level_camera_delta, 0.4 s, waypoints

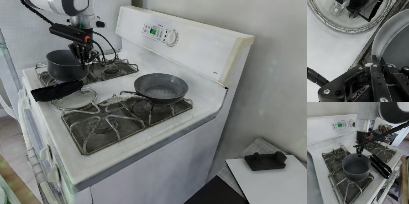R -275 329 760, -12 99 7, -93 -14 35, 5. Camera 420, 3 55 84, 100 -6 0

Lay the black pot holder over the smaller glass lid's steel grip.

R501499499500500500511
